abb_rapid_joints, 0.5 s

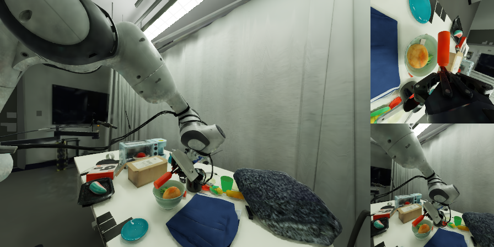R joints -34 25 26 -110 36 113 -45, 572 57 168, -10 71 -70, -24 67 71, 5. Camera 178 -393 449, 73 68 -4, 69 -73 3
MoveAbsJ [-34.5,24.6,26.4,-110.2,35.9,112.9,-44.9], vmax, fine, tool0;
g_MoveTo 5.2;

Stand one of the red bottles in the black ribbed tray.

MoveAbsJ [-38.2,19.9,31.2,-120.6,46.6,114.2,-63.2], vmax, fine, tool0;
g_MoveTo 0.2;
